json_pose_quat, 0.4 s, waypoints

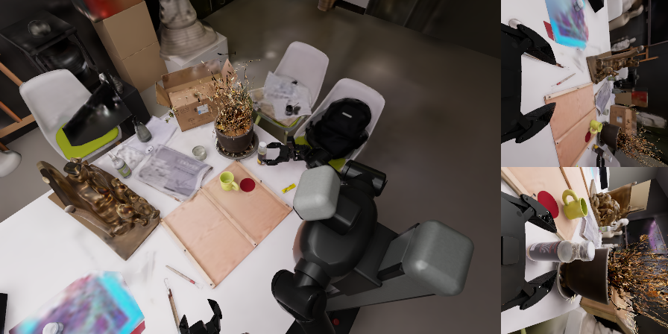R 517 -366 93, 87 35 -34, 38 -93 0, 92. L 277 441 234, 76 -31 -57, -38 -93 0, 92. Camera 73 366 1356, 30 -42 -86, -81 -59 0
{"right": {"position": [0.517, -0.366, 0.093], "rotation": [0.111, -0.805, -0.156, -0.562], "gripper": 0.092}, "left": {"position": [0.277, 0.441, 0.234], "rotation": [0.088, 0.869, -0.171, 0.457], "gripper": 0.092}}

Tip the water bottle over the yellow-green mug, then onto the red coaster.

{"right": {"position": [0.533, -0.359, 0.089], "rotation": [0.113, -0.806, -0.153, -0.561], "gripper": 0.045}}
